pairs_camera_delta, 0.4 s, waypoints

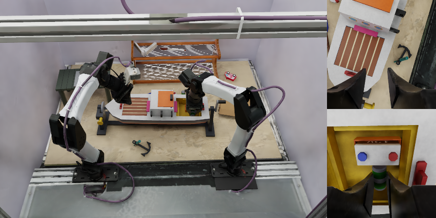R 139 14 1386, -1 34 94, 100 2 0, 21. L -150 -47 1254, 68 30 67, 31 71 -63, 36. Camera 1172, 0 -66 -75

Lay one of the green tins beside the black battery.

R: position x=+4 y=+10 z=+3 rotation rx=-1.1 ry=+0.3 rz=-0.5 grip=-21 | L: grip=+1
